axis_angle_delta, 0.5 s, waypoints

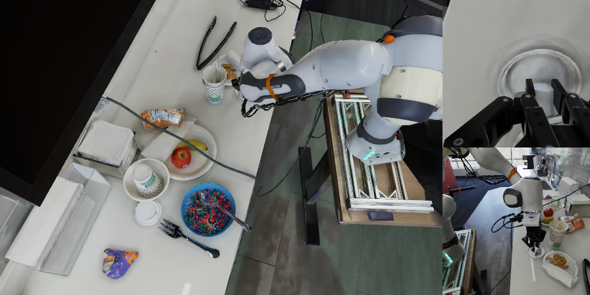R 466 -172 28, 5 -18 -98, 96 29 -1, 24. Camera 530 584 1027, 3 -44 -90, -100 -4 -1

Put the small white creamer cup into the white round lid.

position: -0.2 0.2 0.0; rotation: 0.94 -0.24 0.23 1.3; gripper: 3.8
